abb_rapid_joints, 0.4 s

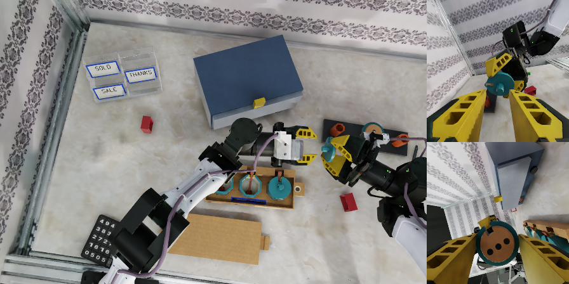R joints -2 101 44 43 -67 95, 397 -168 173, 43 90 -10, -30 3 -95, 59. L joints -35 125 78 45 51 15, 394 -119 191, 9 -99 -3, -97 -8 -23, 33. Camera 188 83 946, 24 3 -97, 13 -99 0
T_ROB_R: MoveAbsJ [-2.1,101.0,44.4,42.9,-66.7,95.0], vmax, fine, tool0;
T_ROB_R: g_MoveTo 59.1;
T_ROB_L: MoveAbsJ [-34.6,124.9,78.5,44.5,50.5,15.0], vmax, fine, tool0;
T_ROB_L: g_MoveTo 33.2;

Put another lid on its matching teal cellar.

T_ROB_R: g_MoveTo 18.1;
T_ROB_L: MoveAbsJ [-36.2,130.8,83.9,45.4,51.7,14.8], vmax, fine, tool0;
T_ROB_L: g_MoveTo 33.8;
